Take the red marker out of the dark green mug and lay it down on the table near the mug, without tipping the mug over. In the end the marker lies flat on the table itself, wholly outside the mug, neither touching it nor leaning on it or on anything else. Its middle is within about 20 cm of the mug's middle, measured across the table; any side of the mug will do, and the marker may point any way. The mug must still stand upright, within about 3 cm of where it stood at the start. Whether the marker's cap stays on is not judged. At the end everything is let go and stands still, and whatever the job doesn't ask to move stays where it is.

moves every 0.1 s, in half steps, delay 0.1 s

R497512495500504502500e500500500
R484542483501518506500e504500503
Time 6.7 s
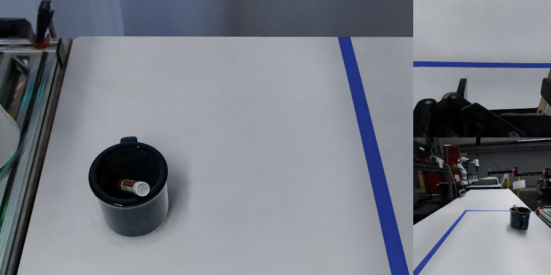C550 R525567360511599511496489599088e400487372

R465588464504538513500e505498505
R440638444505560519500e509498509
R411678432506578523500e511498510
R383702431506590527500e512498512
R357708441506598529500e510498512
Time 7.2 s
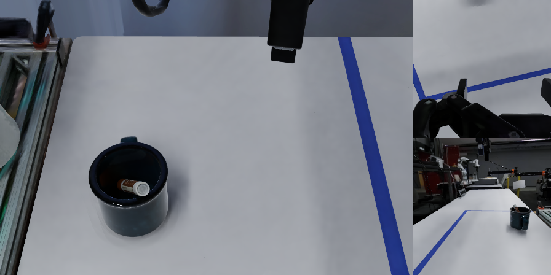C550 R516587353503599512527488596088e402487373

R340700459506600529500e508498511
R336680476504596527500e507498509
R345650492502588525500e503500509
R370614504503574521500e501500508
R410574508502554512500e499500506
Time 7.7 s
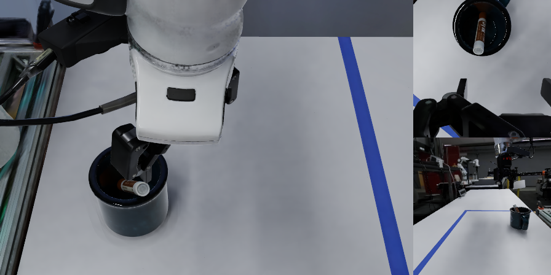C550 R486622346491598516576497564088e405486374

R452538507501532506500e495500505
R483514503500518500500
R498502500500512498500
R502498498500508498500
R502498498500506498500
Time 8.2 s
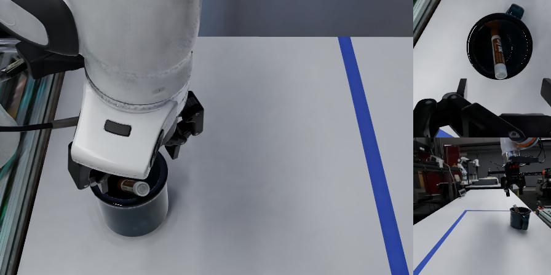C550 R478629347488598518586501551088e406486375

R502498498500506498500
hold
hold
hold
hold
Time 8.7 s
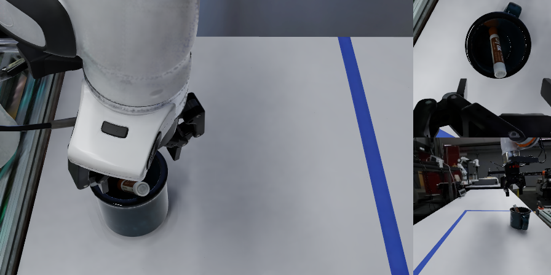C550 R478629347489598518587500549088e406486375

hold
hold
R499518506500498498460
R499534508500498498460
R496546512500496500460
R496540510500494502463
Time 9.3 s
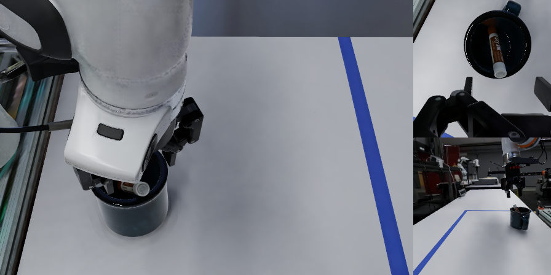C550 R478631347491598518588499548070e406486374

R500538510502492502473
R505536509502492502482
R507534509502492502492
R505532509502492502500
R505530509502492502500
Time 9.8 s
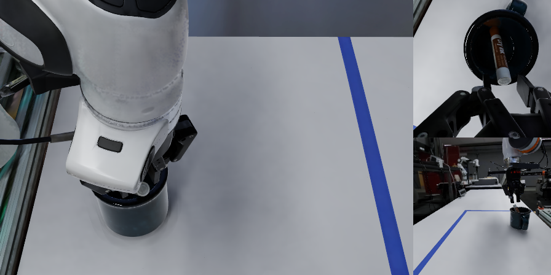C550 R477636348491598518588500548038e412486373

R505530509502492500500
R505530509502492500500
R503526507502492502500
R503520505502492502500
R503514505500492502500
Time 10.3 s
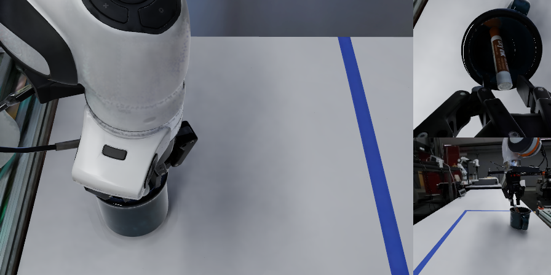C550 R477640349490598518587500549038e416486371

R506510503500494500500
R506508503502494500500
R503506505502494500500
R504506503
R504504501
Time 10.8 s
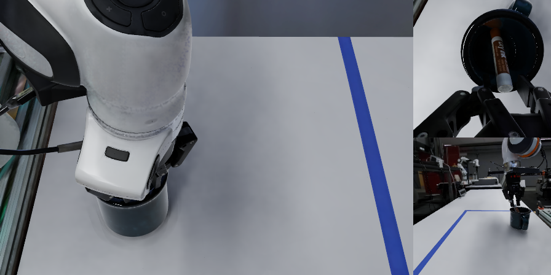C550 R477641349490598518586500551038e417486371

R504502499
R505500497
R505500497
R502498498
R502498500
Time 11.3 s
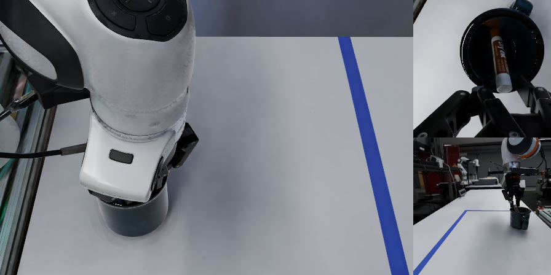C550 R477642349490598518586499552038e419486370

R500498500
hold
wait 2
R498500502500500502462
R498500502500500502462
R498500502500500502465
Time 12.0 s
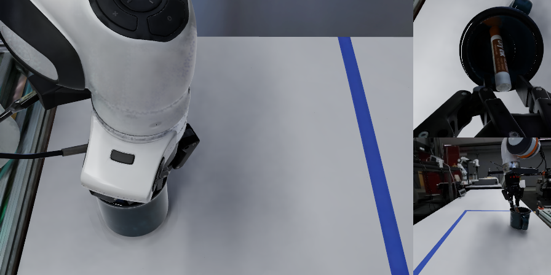C550 R478642349490598518586499552035e419486370

R498500502500500502475
R498500502500500502483
R498500502500500502483
R498500502500500502483
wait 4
R501488494
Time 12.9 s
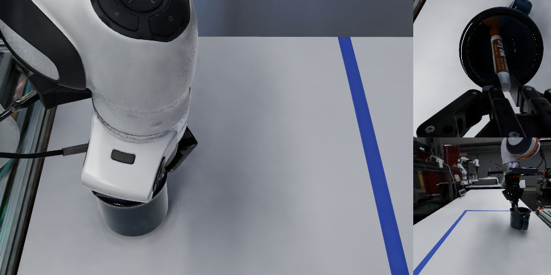C550 R478642349489598518586500552018e419486370

R506474489
R512448478
R519424467
R523400455504502499490
R526386449508502499490
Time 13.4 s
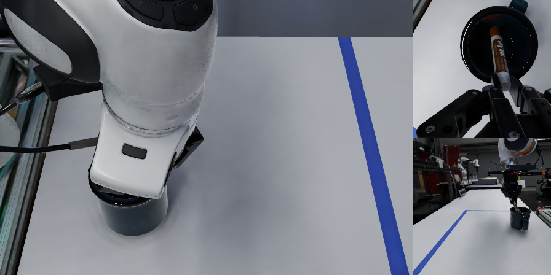C550 R479636347486597519585502552018e416486371

R522394451514502502490
R519408456517502505490
R511436465519500507490
R508458473519498507490
R507480481514498502490
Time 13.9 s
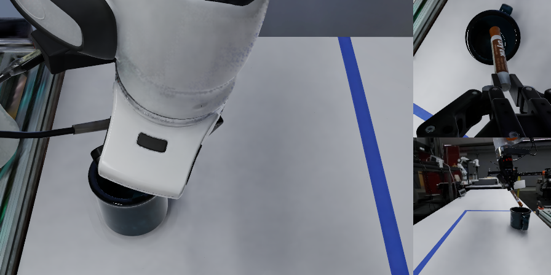C550 R483619341482594527586502551018e411486372

R508494487510498500490
R507502491509498497490
R507502495507498495490
R507500495507500495490
R507498495505500495490
